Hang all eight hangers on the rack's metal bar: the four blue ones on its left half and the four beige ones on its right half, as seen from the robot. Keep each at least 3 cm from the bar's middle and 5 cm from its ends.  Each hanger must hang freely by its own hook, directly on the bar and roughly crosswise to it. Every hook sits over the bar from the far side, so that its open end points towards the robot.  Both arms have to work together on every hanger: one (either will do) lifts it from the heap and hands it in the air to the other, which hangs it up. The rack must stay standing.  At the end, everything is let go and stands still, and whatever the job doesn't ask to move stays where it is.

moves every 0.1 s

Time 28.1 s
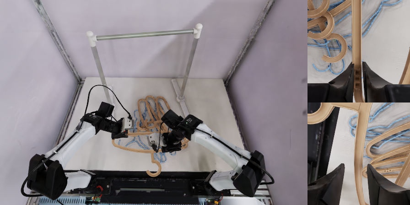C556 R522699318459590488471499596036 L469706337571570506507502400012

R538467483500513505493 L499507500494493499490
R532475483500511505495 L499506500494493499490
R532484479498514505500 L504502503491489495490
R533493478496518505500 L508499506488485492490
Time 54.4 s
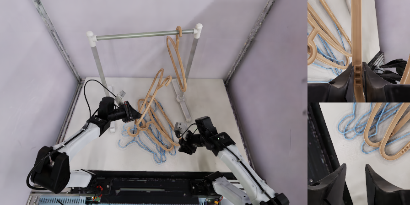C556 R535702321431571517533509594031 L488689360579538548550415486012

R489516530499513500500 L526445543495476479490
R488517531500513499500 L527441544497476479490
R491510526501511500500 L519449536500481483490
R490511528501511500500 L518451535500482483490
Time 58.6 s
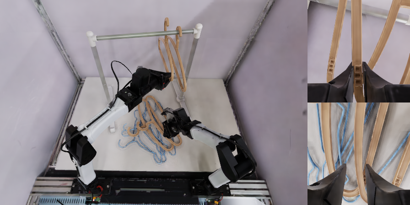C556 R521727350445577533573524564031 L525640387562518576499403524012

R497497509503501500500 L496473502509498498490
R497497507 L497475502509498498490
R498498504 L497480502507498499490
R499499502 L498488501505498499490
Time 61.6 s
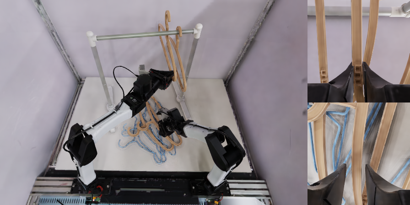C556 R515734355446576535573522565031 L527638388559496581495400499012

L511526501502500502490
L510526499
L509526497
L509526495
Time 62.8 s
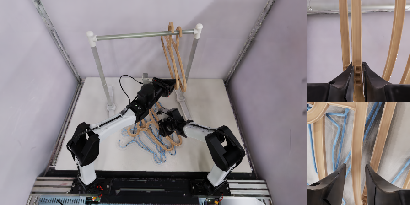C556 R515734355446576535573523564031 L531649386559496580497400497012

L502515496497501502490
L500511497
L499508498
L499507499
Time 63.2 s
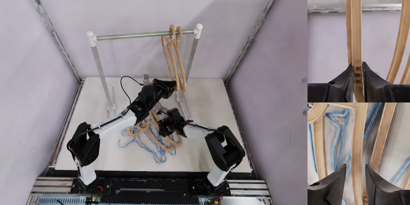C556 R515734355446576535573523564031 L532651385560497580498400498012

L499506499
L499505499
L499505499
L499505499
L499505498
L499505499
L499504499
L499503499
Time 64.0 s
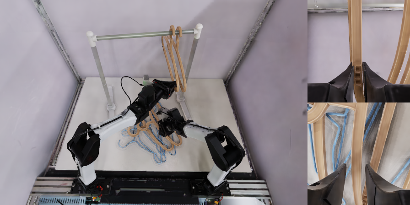C556 R515734355446576535573523564031 L531652385560498580499400499012

L499503499
L499502499
L499503499
L499503499
L499503499
L499503499
L499503499
L499502499
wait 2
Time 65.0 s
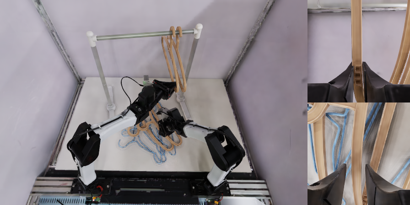C556 R515734355446576535573523564031 L531653385560499580499400499012

L499498499
L499498499
L499498499
L499498499
R500500500500499500469 L499498499500500499530
R500500500500499500469 L499498499500500499530
R500500500500500500481 L499497499500500499527
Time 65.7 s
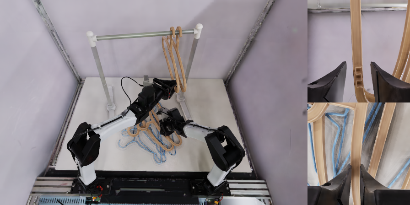C556 R515734355446576535573523564012 L531653385560499580499400499040

R500500499500499500489 L499498499
R500500499500500500489
R500500499500500500489
hold
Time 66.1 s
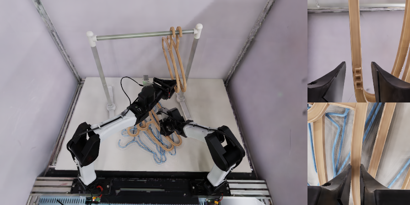C556 R515734355446576535573523564012 L531652385560498580499400499041

hold
hold
R500498499 L495501492
R500496499 L490501486
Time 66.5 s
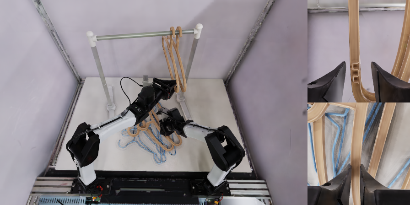C556 R515734355446576535573523564012 L530653384560499580499400499041

R500488499 L480501476501502502500
R500480499 L475496470503503503500
R500479499 L479495476504503503500
R501468497500498500490 L478496479507507507500
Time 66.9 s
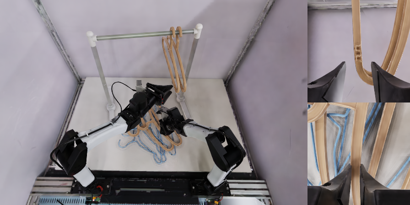C556 R515732355446577534573523564012 L523651375561499579500400498041

R501460495501497500490 L476502481510511512500
R503458488502492500490 L473514481511514518500
R505461481503487499490 L470515482514516521500
R508471470503479497490 L475517480515518523500
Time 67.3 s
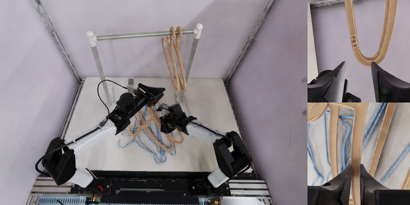C556 R515722354445576534570521568012 L512650370568497573510401487041

R510479463503474495490 L479524478515520525500
R510481460503470495490 L481533477514521526500
R510481458504468495490 L481537476513522526500
R510482456503467495490 L480539476513522526500
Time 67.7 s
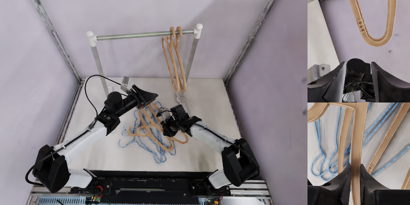C556 R518718345443578523554515583012 L504655365578501562525408470041

R510482455503466495490 L480539475513522525500
R510482455503466495490 L480539475513522525500
R509481456503466495490 L479540475513522525500
R509481457503466496490 L478541475513522525500
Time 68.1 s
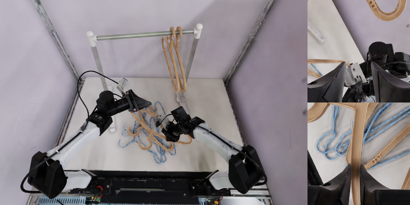C556 R521714335443582510529509595012 L496661359586510549536420452041

R509483457502466496490 L477543475513522524500
R508485458502467496490 L476544475512522524500
R507486459502467497490 L475544475512522523500
R504485462503468500490 L474543475511522523500
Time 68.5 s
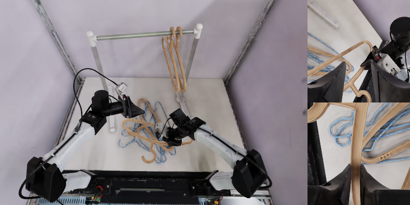C556 R523711326447585497501504600012 L488670354590522537543437435041

R502483466503469502490 L473539474512522523500
R499482472502473504490 L472535474512522522500
R497482476501477505490 L472529475513522521500
R497486481500484505490 L471525475513523520500
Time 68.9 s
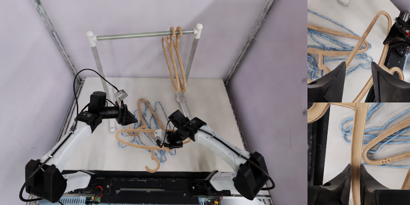C556 R522708322448585489479500598012 L480680349588538527543455422041

R499489483499488504490 L471524475513523520500
R500491486498492504490 L471524474512523519500
R500491487497494504490 L471526474511523519500
R500491488497496503490 L470527474510523519500
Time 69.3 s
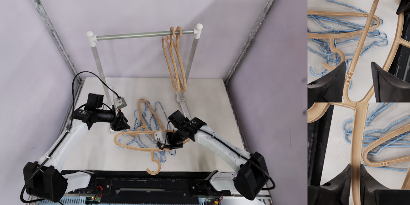C556 R522708321448584487473498596012 L471686343584551518534476409041

R500491488497496503490 L471525476509521518500
R500491489497497503490 L477520482506516514500
R500491489497497503490 L480518484505514513500
R500491489497497503490 L483515486504512511500
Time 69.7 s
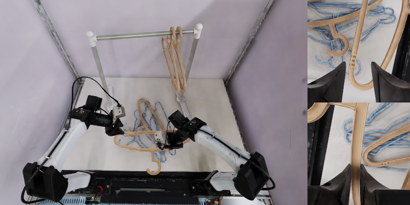C556 R522708321448584487473499596012 L465692339578561513523490403041

R500491489497497503490 L483513486503511510500
R500491489497497503490 L485512487502510509500
R499492490498497503490 L488510488500507507500
R499495493498498502490 L490510488498506506500
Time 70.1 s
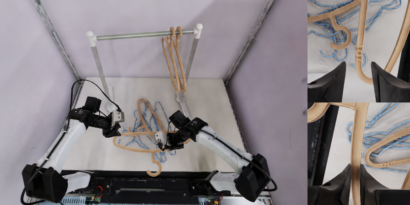C556 R522706319446583485472499596012 L461694338574566512516500401041

R500498496 L491510488497506505500
R500500498 L490511487497506505500
L490512486496505505500
L492512487495504504500
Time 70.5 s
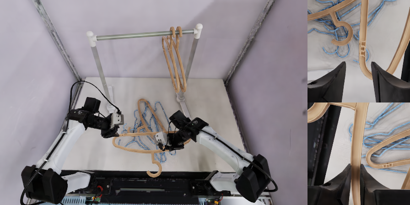C556 R522705318446582484471500596012 L459694338572569512512505401041

L493511487494503503500
L495510488494503502500
L496509488493502502500
L497508488493502501500
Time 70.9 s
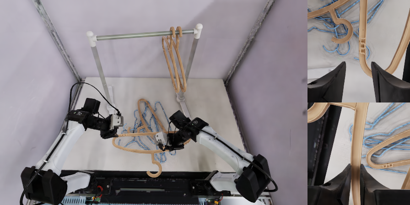C556 R522705318446582483471500596012 L458695337570570512510507401041

L497508489492502501500
L498508489492502500500
L498508489492501500500
L498508489491501500500
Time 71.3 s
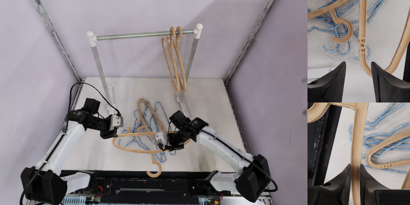C556 R522705318446582483471500596012 L458695337570570512510508401041

L498508489491501500500
L498507489491501500500
L498507489491501500500
L498507490492501500500
L499507490492501500500
L499507490492501500500
L499507490492501500500
L499507490492501500500
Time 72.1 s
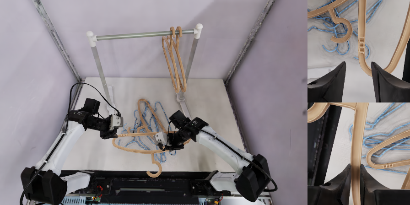C556 R522705318446582483471500596012 L458695337570570512509507401041

L499507490492501500500
L499507491492500500500
L499506493493500500500
L500504496495500499500
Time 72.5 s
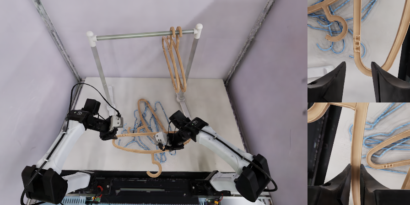C556 R522705318446582483471500596012 L457697335569572508509503400041

L501502497497500499500
L501501498
L501501498
L501501498
L501501498
L502501499
L502501499
L503506501498500500500
L505511503
L512517505498501501500
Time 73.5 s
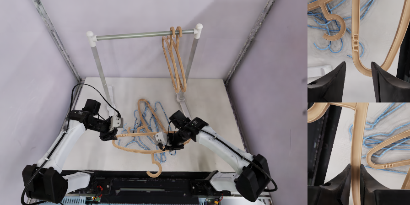C556 R522705318446582483471500596012 L457699335569572507509501400041

L518519509
L524521510
L526521511
L522519511
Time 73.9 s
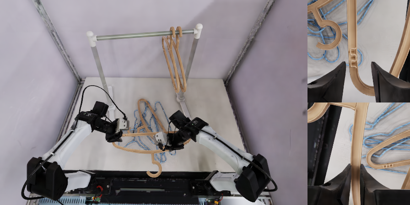C556 R522705318446582483471500596012 L463705334568573503506499400041

L519515512502497499500
L514509512502497499500
L510505510502497499500
L507502508502498499460
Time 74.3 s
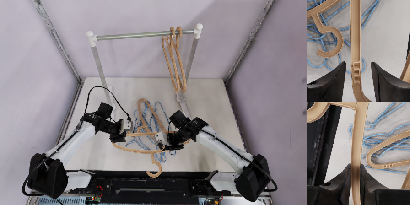C556 R522705318446582483471500596012 L467708336569572504507500400034

L505502506501498500460
L504501504501498500472
L504501504501498500489
R500500500500500500526 L504501504501498500489
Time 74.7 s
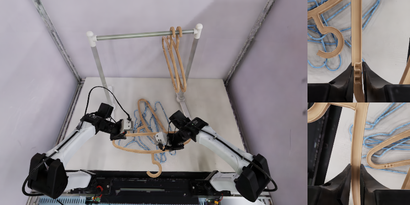C556 R522705318446582483471501596013 L467709336569572505507500400012

R499500500500500500526 L503500504501499500489
R500500500500500500523 L503499504
R500499501 L504498503
R504493502 L504498503
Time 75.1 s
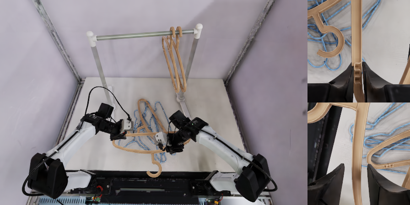C556 R522705318446582483471500596037 L467709336568573505507500400012

R508488503 L504498503
R518478500500502500500 L504498503
R528473499499504500500 L504498503
R526478496499504500500 L504498503
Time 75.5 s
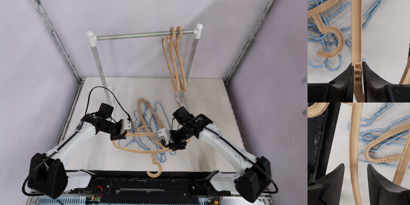C556 R525699320444582485473499596037 L467709336569573505507500400012

R530477489498507501500 L504496504498497497490
R534479484497510502500 L503495505495495496490
R530483485497509501500 L502495504495495496490
R531487486497512502500 L503491505492492493490
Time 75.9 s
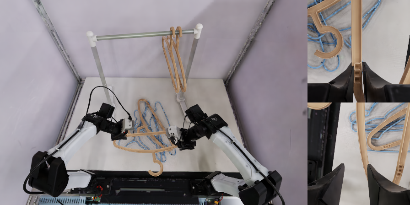C556 R534692318441580491483498598037 L468710336568573504511496401012

R529492486497513502500 L504485507489489490490
R530498491496516503500 L504482509485486487490
R528504491495517503500 L506479510483484485490
R521512493493515502500 L507478509482483484490
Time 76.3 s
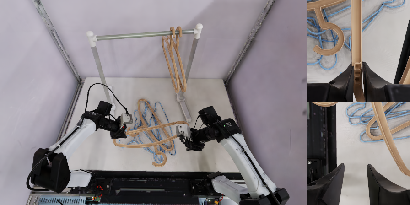C556 R542689318437578502499497600037 L467709338572569505524482405012

R516516496493514502500 L508477508481483483490
R512517499494513502500 L508475509481483482490
R509517502495514502500 L508474511481483482490
R506516507496514502500 L508473512481483481490
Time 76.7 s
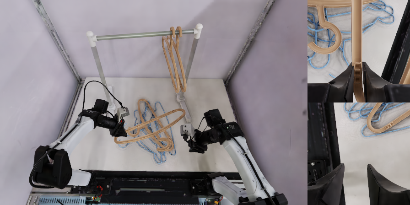C556 R546693318436577505510501599037 L467706340578562506538461416012

R504516510497513502500 L509471513482483481490
R502516512497514502500 L510470515482483481490
R501516513497514502500 L510468516482484482490
R500517514497514502500 L511466518482483482490
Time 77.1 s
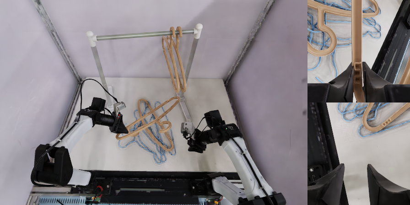C556 R546697320436576510520504598037 L469702343584554510546441434012

R500517515498514502500 L511464520482483482490
R499518516498514501500 L512462522483482482490
R499518517498514501500 L512460523484482482490
R498518518498514500500 L513458525484482482490
